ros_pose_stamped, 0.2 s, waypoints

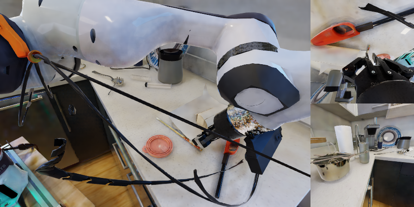R 422 -526 45, 13 53 -84, -97 26 1, 22. Camera 71 -605 410, 68 47 -56, 56 -83 -2
pose: {position: {x: 0.4216, y: -0.5263, z: 0.0451}, orientation: {x: -0.584, y: 0.761, z: 0.178, w: 0.221}}
gripper: {position: 0.0224}

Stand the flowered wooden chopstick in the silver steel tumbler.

pose: {position: {x: 0.4230, y: -0.5293, z: 0.0278}, orientation: {x: -0.584, y: 0.763, z: 0.170, w: 0.218}}
gripper: {position: 0.0222}
